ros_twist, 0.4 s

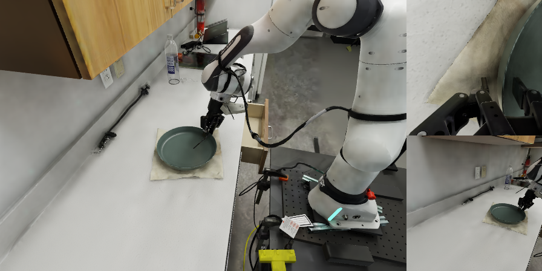R 490 -207 223, 22 32 -92, 52 76 39, 34. Camera 341 520 870, 17 -73 -66, -97 -23 0

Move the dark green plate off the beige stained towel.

twist: {linear: {x: 0.003, y: -0.002, z: -0.002}, angular: {x: 0.00, y: 0.00, z: 0.00}}
gripper: {position: 0.000}
